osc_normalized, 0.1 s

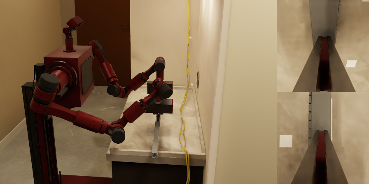R 500 -28 53, 1 45 -89, 100 0 1, 0. L 498 239 44, 1 11 -99, -100 0 -1, 0. Camera 559 -1715 829, -10 93 -34, 99 10 0

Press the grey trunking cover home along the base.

[0.010, -0.055, 0.048, 0.001, -0.011, 0.004, 0.57, 0.021, 0.039, 0.036, 0.000, 0.000, 0.000, 0.54]
